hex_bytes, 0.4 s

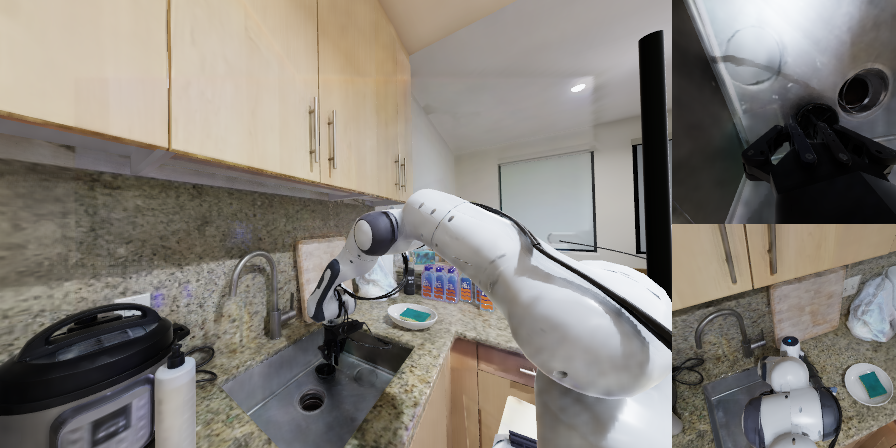R -21 553 857, 2 100 -1, -76 0 -65, 26. Camera 590, 0 -1 100, 100 2 0

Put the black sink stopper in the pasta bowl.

8068038068007FD7F8BE9
